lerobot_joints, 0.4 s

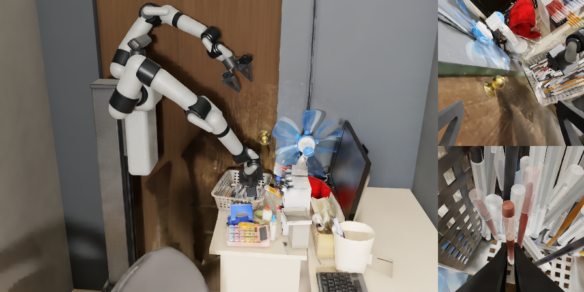R joints -60 -10 -121 -36 -117 7 18, 454 82 54, 17 53 -83, -98 1 -19, 6. L joints -151 34 -126 -100 120 37 -6, 399 144 493, 56 -1 -83, -52 -78 -34, 89. Camera 497 -1751 909, -10 93 -34, 99 11 0
{"right_j1.pos": -59.7, "right_j2.pos": -9.7, "right_j3.pos": -120.8, "right_j4.pos": -36.3, "right_j5.pos": -117.2, "right_j6.pos": 6.7, "right_j7.pos": 18.4, "right_grip.pos": 7, "left_j1.pos": -151.2, "left_j2.pos": 34.4, "left_j3.pos": -126.2, "left_j4.pos": -99.6, "left_j5.pos": 120.4, "left_j6.pos": 36.7, "left_j7.pos": -6.3, "left_grip.pos": 99}

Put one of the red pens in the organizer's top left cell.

{"right_j1.pos": -61.5, "right_j2.pos": -8.9, "right_j3.pos": -120.7, "right_j4.pos": -38.5, "right_j5.pos": -116.3, "right_j6.pos": 6.1, "right_j7.pos": 17.8, "right_grip.pos": 5, "left_j1.pos": -151.2, "left_j2.pos": 34.4, "left_j3.pos": -126.2, "left_j4.pos": -99.6, "left_j5.pos": 120.4, "left_j6.pos": 36.7, "left_j7.pos": -6.3, "left_grip.pos": 99}
